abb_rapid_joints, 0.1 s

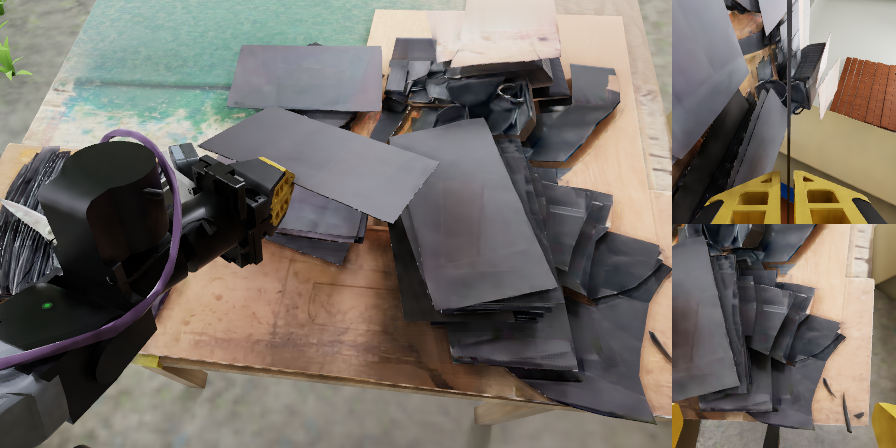R joints -13 77 98 -84 -7 -11, 270 -275 317, 47 1 -88, -1 -100 -2, 93. L joints -15 60 28 10 18 -91, 316 89 190, 77 -53 -36, 38 -8 92, 2. Camera 67 -5 568, 47 8 -88, 8 -100 -5
T_ROB_R: MoveAbsJ [-13.4,76.8,98.0,-84.2,-6.7,-11.1], vmax, fine, tool0;
T_ROB_R: g_MoveTo 92.9;
T_ROB_L: MoveAbsJ [-15.4,60.0,28.0,9.9,17.9,-91.4], vmax, fine, tool0;
T_ROB_L: g_MoveTo 2.2;

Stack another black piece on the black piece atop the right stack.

T_ROB_R: g_MoveTo 93.0;
T_ROB_L: MoveAbsJ [-14.5,67.8,33.2,16.3,34.4,-85.1], vmax, fine, tool0;
T_ROB_L: g_MoveTo 0.0;
